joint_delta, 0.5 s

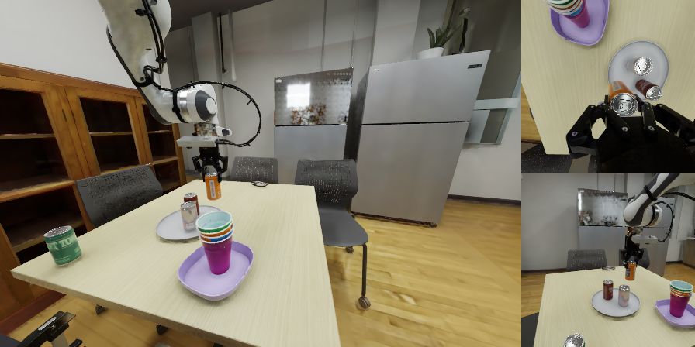R joints -5 34 10 -98 -8 132 4, 674 44 190, 1 0 -100, -4 100 0, 59. Camera 101 -292 388, 94 22 -27, 22 -97 -3

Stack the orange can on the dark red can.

R550503512563501429550460
